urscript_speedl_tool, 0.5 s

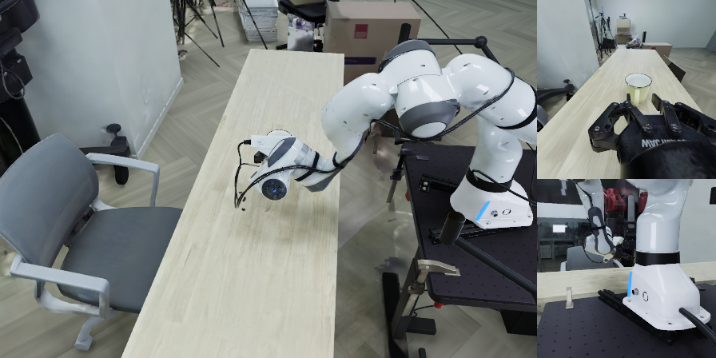R 25 894 1162, 3 34 94, 100 0 -3, 52. Camera 1008, 0 66 75, 100 0 0

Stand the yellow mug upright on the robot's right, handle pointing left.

speedl(in_tool([0.000, -0.001, 0.000, 0.00, 0.00, 0.00]), a=5)
rq_move(103)
